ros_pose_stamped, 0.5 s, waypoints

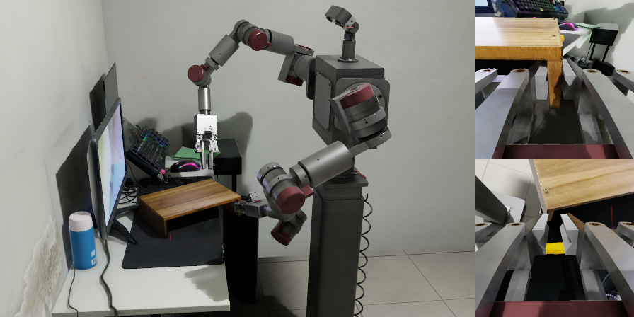R 430 -165 119, 0 49 -87, 97 22 13, 15. L 337 28 41, 46 -85 -26, -88 -47 0, 13. Camera 520 1773 856, -10 -93 -34, -99 11 0
right_pose: {position: {x: 0.4303, y: -0.1653, z: 0.1193}, orientation: {x: -0.590, y: -0.767, z: -0.202, w: 0.152}}
right_gripper: {position: 0.0148}
left_pose: {position: {x: 0.3371, y: 0.0276, z: 0.0409}, orientation: {x: 0.680, y: -0.406, z: 0.523, w: 0.313}}
left_gripper: {position: 0.0129}

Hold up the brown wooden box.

right_pose: {position: {x: 0.4089, y: -0.1065, z: 0.1117}, orientation: {x: -0.509, y: -0.860, z: -0.014, w: 0.009}}
right_gripper: {position: 0.0140}
left_pose: {position: {x: 0.3374, y: 0.0274, z: 0.0410}, orientation: {x: 0.680, y: -0.406, z: 0.523, w: 0.314}}
left_gripper: {position: 0.0000}
